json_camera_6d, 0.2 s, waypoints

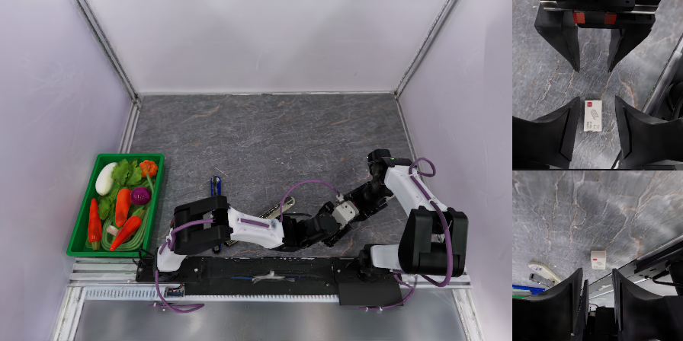R 301 140 923, -10 53 84, 52 75 -41, 39. L 251 168 901, 77 -18 62, 53 73 -44, 46. Camera 954, -2 -48 -87
{"right": {"position": [0.301, 0.140, 0.923], "rotation": [0.847, -0.398, 0.352, 0.522, 0.746, -0.413], "gripper": 0.039}, "left": {"position": [0.251, 0.168, 0.901], "rotation": [0.371, -0.665, -0.648, 0.526, 0.726, -0.444], "gripper": 0.046}}

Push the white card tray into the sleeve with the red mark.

{"right": {"position": [0.304, 0.136, 0.923], "rotation": [0.845, -0.408, 0.347, 0.527, 0.744, -0.410], "gripper": 0.040}, "left": {"position": [0.230, 0.174, 0.901], "rotation": [0.408, -0.662, -0.629, 0.535, 0.732, -0.423], "gripper": 0.046}}
